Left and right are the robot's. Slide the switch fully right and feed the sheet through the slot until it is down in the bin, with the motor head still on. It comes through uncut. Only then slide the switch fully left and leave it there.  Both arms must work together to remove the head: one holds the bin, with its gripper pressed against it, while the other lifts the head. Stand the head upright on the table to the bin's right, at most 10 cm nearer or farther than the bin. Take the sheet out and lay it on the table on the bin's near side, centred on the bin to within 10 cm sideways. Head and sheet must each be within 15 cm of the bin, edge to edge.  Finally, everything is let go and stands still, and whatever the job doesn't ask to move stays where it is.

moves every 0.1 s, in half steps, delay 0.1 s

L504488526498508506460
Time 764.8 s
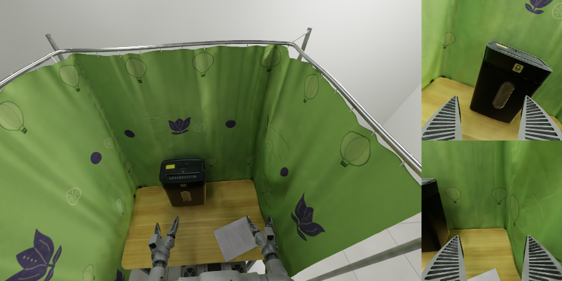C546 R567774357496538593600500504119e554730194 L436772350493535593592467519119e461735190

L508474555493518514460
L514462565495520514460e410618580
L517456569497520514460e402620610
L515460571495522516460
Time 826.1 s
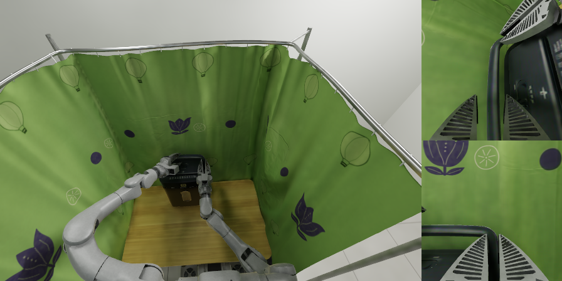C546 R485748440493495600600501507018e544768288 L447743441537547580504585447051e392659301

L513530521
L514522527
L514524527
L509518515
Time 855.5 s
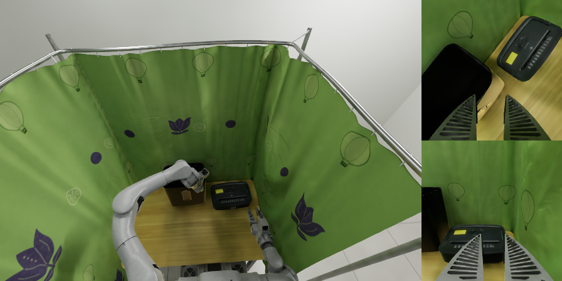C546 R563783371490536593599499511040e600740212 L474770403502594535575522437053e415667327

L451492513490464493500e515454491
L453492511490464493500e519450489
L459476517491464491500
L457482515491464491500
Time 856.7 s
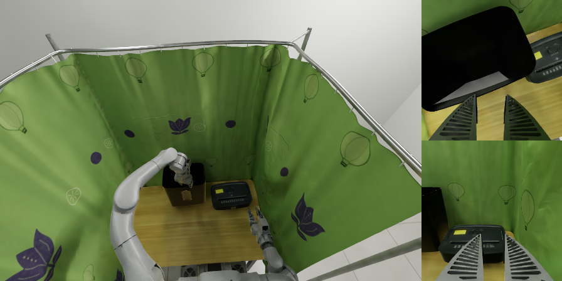C546 R563783371490536593599499511040e600740212 L456771402499599516597505477053e423656326

L491488511500490498500
L492494505500490498500
L486498505498490500500
L483498507498490500500e518494503
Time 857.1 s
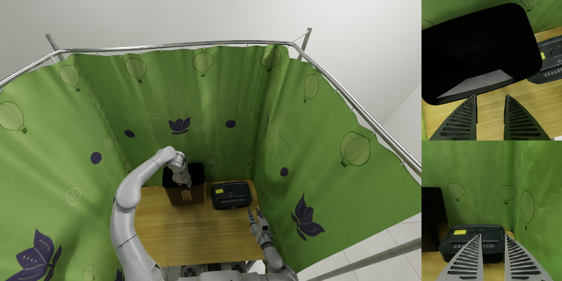C546 R563783371490536593599499511040e600740212 L455769403500599515599502484053e426654326

L488500503e518490501
L500494504
L502494506
L500498504
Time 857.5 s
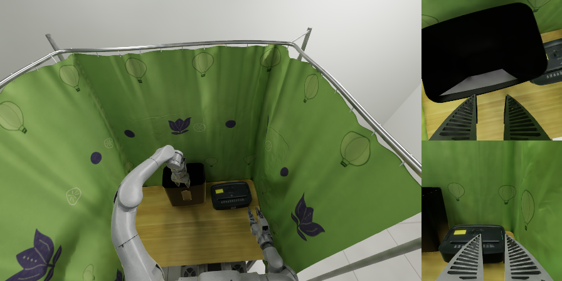C546 R563783371490536593599499511040e600740212 L453769403499599514599503486053e428653326

hold
hold
hold
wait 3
L483506517498492498460
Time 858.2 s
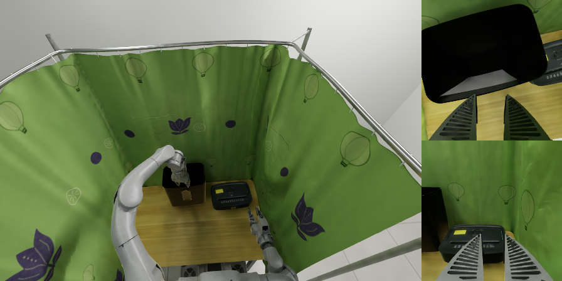C546 R563783371490536593599499511040e600740212 L453769403499599514599503486053e429654327

L464514532494486498460
L460528527492486499467
L471536518490488499492
L486542503490494497500
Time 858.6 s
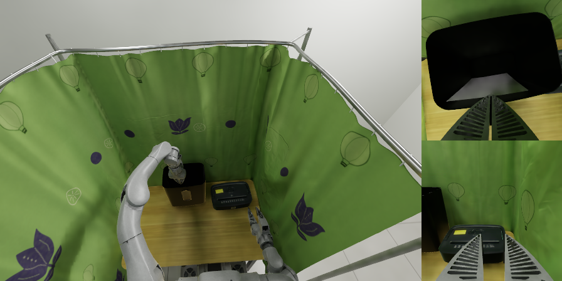C546 R563783371490536593599499511040e600740212 L446772411499599511600501496000e433660331

L499546492492498499500
L499532490
L497526492
L496524496
